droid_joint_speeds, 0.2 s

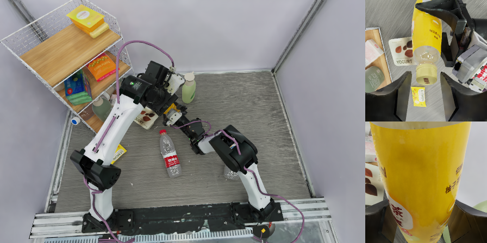R joints 36 134 64 79 -5 -29, 473 47 120, 73 66 16, 52 -70 49, 59. L joints -32 120 132 -73 -1 19, 405 74 243, 42 -24 -87, -73 -66 -17, 45. Camera -1 3 922, 44 -2 -90, -5 -100 0

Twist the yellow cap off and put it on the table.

[0.00, 0.00, 0.00, 0.00, 0.00, 0.00, 0.77, 0.00, 0.00, -0.04, 0.01, -0.01, 0.00, 0.50]
